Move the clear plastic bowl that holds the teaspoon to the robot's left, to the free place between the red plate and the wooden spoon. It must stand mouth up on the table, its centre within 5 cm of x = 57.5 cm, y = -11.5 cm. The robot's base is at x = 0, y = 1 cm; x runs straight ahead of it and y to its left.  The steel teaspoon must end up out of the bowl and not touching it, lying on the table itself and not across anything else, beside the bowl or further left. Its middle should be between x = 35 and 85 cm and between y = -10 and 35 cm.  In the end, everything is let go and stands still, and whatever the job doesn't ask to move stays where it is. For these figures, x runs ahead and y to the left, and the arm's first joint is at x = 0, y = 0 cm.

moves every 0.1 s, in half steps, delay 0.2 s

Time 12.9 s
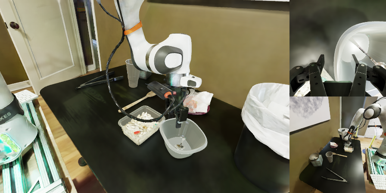C534 R538612363506597477531476408060e456464356

R504498495495504496500
R503498496495502496500
hold
hold
hold
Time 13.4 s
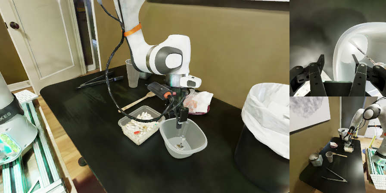C534 R539612363508596475530474408060e456465357

hold
hold
hold
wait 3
R498500501501500502460
R498500501501500502460
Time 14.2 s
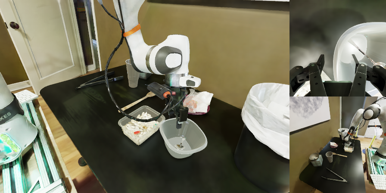C534 R539612363508596474529473408060e456465358

R498500501501500502460
R498500501501500502460
R498500501501500502463
R498500501501500502472
R498500501501500502482
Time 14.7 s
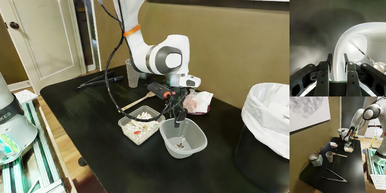C534 R539612363508596474529473408023e456465358

R498500501501500502491
hold
hold
hold
hold
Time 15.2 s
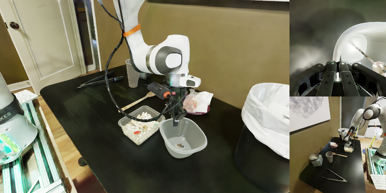C534 R539612363508596474529473408003e456465358

hold
hold
hold
hold
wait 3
R498474501
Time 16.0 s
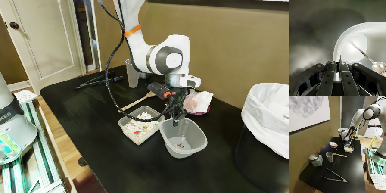C534 R539612363508596474529473408003e456465357

R498450501
R516418521
R535392541
R553406558
R560434568
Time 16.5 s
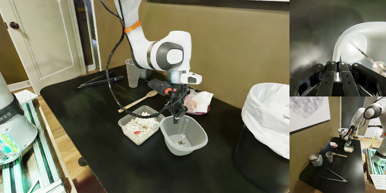C534 R539608365507596474530473408003e455463357

R566466570
R551490550
R546504557
R540510567
R536510583
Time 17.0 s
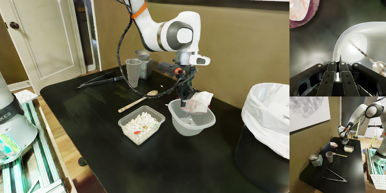C534 R547596377506597476530475408003e453463357

R531506565495502496497
R514504567495504494497
R497504567495506494497
R482502577495506494497
R488502558496506493497
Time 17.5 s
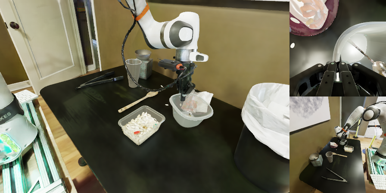C534 R549597390506597476532475409003e455467362

R478500557496508493497
R470500554496508493497
R459500560496508493497
R469498545496506493497
R465510545495506494497
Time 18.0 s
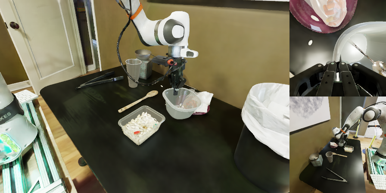C534 R542598403506597476532475409003e453468367

R461520543495506494497
R458528545496508493497
R467524533496506493497
R482534518496506493497
R498538505496506493497
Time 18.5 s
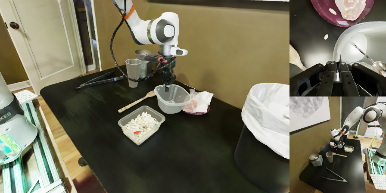C534 R533600414505597475532475409003e450469371

R506542499498506492497
R512542501498506492497
R515536503499506489497
R517530507499506489497
R518526509501504488497
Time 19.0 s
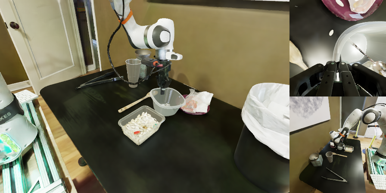C534 R529607415504596474532474409003e450472373

R519522510501504488497
R519522510501504488497
R518522509499504489497
R520516508499504489497
R521512510499504489497
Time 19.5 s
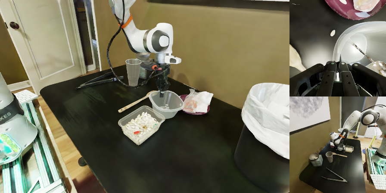C534 R529611415504597474532474409003e451474374

R522508507499504489497
R522508507499504489497
R519508506499504489497
R519508506499504489497
R518508504500502491497
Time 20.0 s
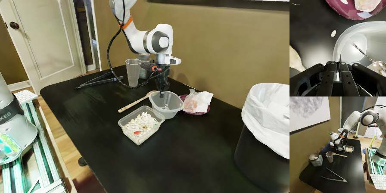C534 R529612415504597474531474409003e452475375

R514506502498500492497
R511504499
R508504498
R503502496
R503502496
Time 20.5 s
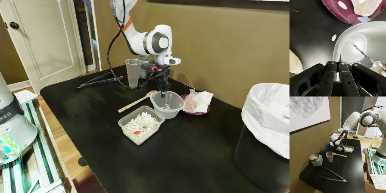C534 R531612416508596474529473408003e451476376

hold
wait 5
R499498498501500502539
R497496499501500502539
R496486502501500502536
R497474508501500502527
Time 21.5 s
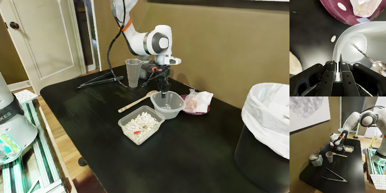C534 R532613416508596474529472408011e451476376

R496442518502496504518
R490414523501494506508
R484398522500480513500
R477390521500468522500
R480400501501460529500
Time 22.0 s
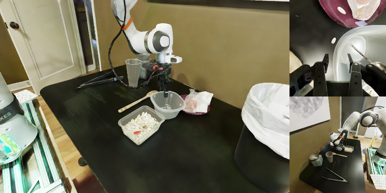C534 R533609418509596474530472409043e451475375

R485416483501456533500
R490442464502454535500
R493464456502454535500
R493480456505454536500
R492488459505454536500
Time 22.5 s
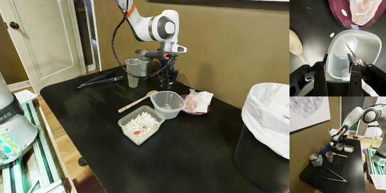C534 R534598416503596473554476420042e452471370

R494490463505454536500
R495494469504458534500
R494494480505466527500
R494494489505472522500
R492492493506478520500
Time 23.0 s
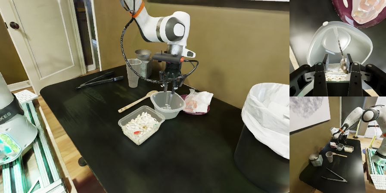C534 R536598405493596472577487437042e457471365

R493490495505482518500
R493488495504484516500
R494486497504484516500
R494486497504484516500
R494486497506486515500
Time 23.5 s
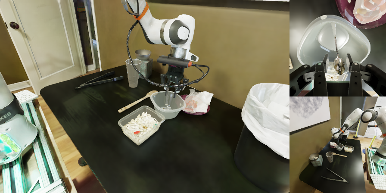C534 R538600401490595471584493447042e459473363

R493486499505488513500
R491484505504492512500
R489482510505494509500
R489482513504496507500
R487482514504496507500
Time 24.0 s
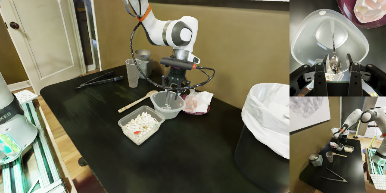C534 R539601398488595471587497451042e461474362

R488482511504496507500
R489482510504496507500
R492486506503498505500
R494490501
R496494500
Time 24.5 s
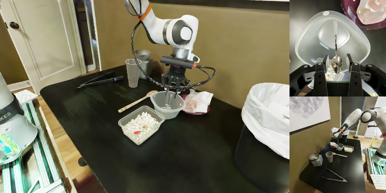C534 R538600400486595472588499453042e461474362

R495496498
R495496498
R496496497
R496496497
R496498497
R496498497
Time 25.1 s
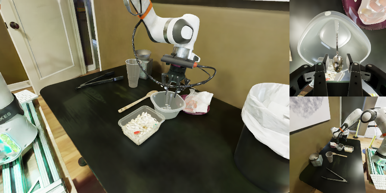C534 R538599400485595472588500453042e461474362

R496500497
R496500497
R496500497
hold
hold
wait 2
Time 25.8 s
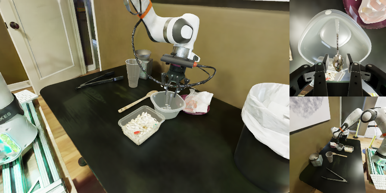C534 R537599400485595472588501453042e460474361

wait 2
R497530495502504499500
R494552488502506499500
R494564485501508497500
R499568485501508497500
R503564489500510496500
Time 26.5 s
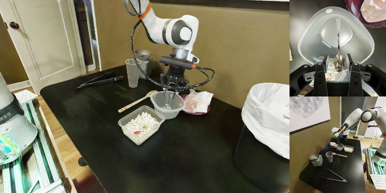C534 R535601399484595472588501453042e461474361

R506558495500510496500
R507550496500508496500
R509544500500508496500
R509538500500508496500
R510536502500508496500
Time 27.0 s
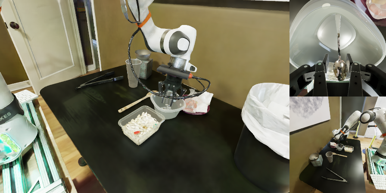C534 R534609395483595473587501450042e462476361

R509536500501506497500
R509536500501506497500
R510534502500506496500
R511528503500506496500
R512522505500506496500
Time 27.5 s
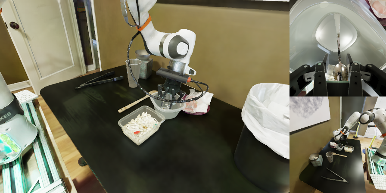C534 R533613395482595473586501449042e463477361

R512520505
R512518505
R512518505
R511516503
R509512504
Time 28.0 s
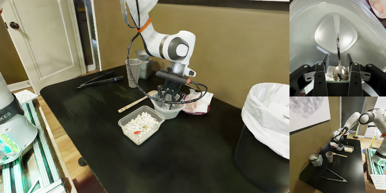C534 R533614395483595473585501448042e463478361

R509506504
R509502504
R506498503
R504498503
hold
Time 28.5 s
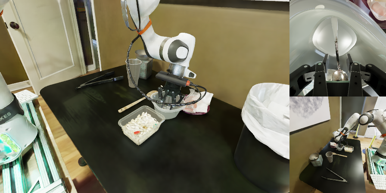C534 R534616395483595474584500446042e464480362

hold
R496498497
R498498496
R498498496
R498498496
R498498496
R498498496
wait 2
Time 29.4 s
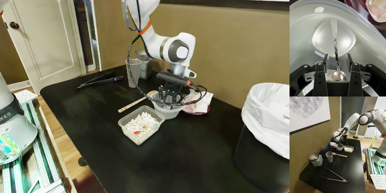C534 R535616395484595474585500447042e464480362

hold
hold
R500498500500498500460
R500500500500498500460
R500500500500498500462
R500500500500498500471
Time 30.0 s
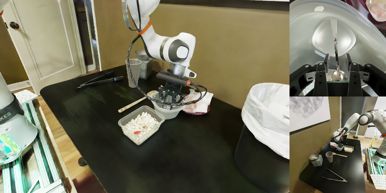C534 R535616395483595474585500447034e464480362

R500500500500498500481
R500500500500498500491
R499500498500500500495
R499500498500500500495
R499500498500500500495
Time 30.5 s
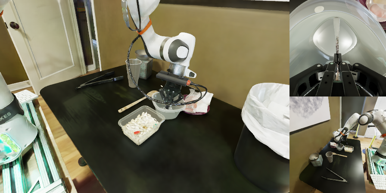C534 R535616395484595473585500447006e464479362

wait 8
R493476490
R488452481
R477410469507502496495
R464374458514506493495
R432362472522508486495
R400366494529510483495
R378406521531512482495
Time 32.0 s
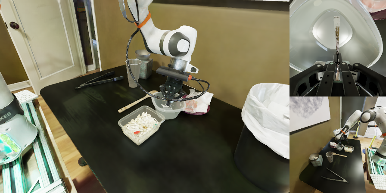C534 R535607392486596475584498446006e460472359

R371444538529512483495
R376472547527514483495
R406488535520512487495
R416490537520512487495
R423490542522514486495
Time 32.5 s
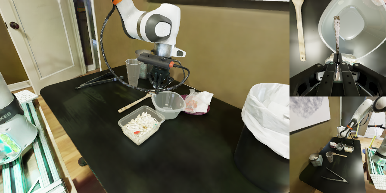C534 R518594397495599490581498442006e446453351

R418488550523514484495
R431484540519512488495
R426482541517512489495
R426480545519514488495
R420482550519514485495
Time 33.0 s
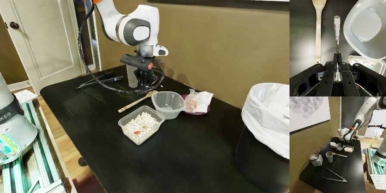C534 R505595405502600501579499438006e439448351

R433484540517512489495
R431484540511510492495
R431484540510508493495
R427484549510508493495
R442484537508506494495
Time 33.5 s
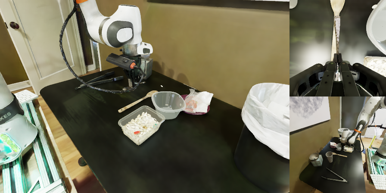C534 R492595413507599508576500435006e433446353

R447504532506506495495
R452522529504506495495
R450540533504506495495
R463566528505504497495
R478586523504504498495
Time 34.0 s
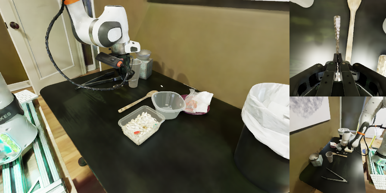C534 R480597420509599510575500434006e430446356

R494594514
R506580512
R513570516504504498495
R516558519505504497495
R515550519505504497495
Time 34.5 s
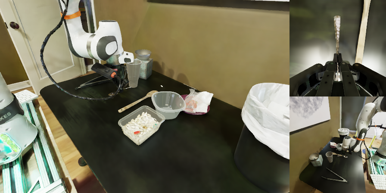C534 R474610421509599510575500434006e433453366

R514544518505504497495
R512538519
R512530519
R511526517
R511522517
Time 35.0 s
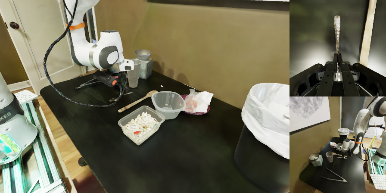C534 R474619422509599510575500434006e437459372

R511522517
R510522515
R510516515
R510512515
R510506515
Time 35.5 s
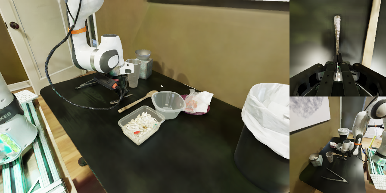C534 R474623422509599510575500434006e438462375

R510502515
R509502513
R509502513
R507502510
R504502507
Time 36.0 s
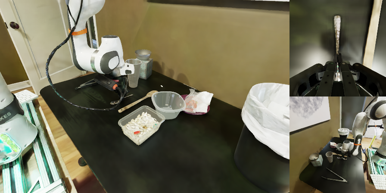C534 R475624423510599511574500433006e438463376

R502502504
hold
hold
hold
hold
